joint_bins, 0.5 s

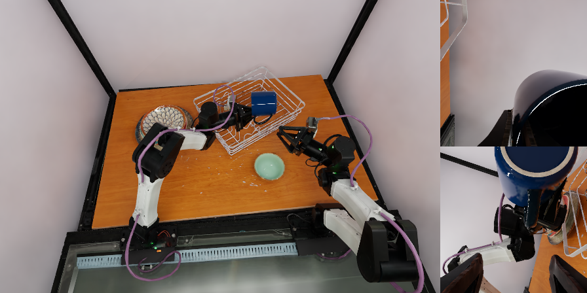R joints -3 51 14 44 -54 78, 262 -177 248, 60 79 7, 26 -12 -96, 53. L joints -36 122 70 59 43 -102, 385 -112 215, 19 -98 9, 10 11 99, 7. Camera -161 36 883, 52 -1 -86, -6 -100 -3

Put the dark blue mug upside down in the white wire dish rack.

157 202 142 187 149 117 152 128 128 128 128 128 128 0
